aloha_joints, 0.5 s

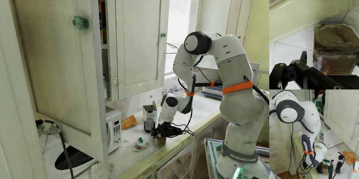R joints -45 29 6 -136 -130 170 146, 375 -249 41, 20 -30 -93, 84 54 0, 83. Camera 251 682 684, 30 -91 -30, -95 -31 0
[-0.780, 0.513, 0.107, -2.370, -2.271, 2.962, 2.540, 0.99]

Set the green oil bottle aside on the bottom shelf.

[-0.666, 0.286, -0.013, -2.522, -2.019, 3.042, 2.288, 1.00]
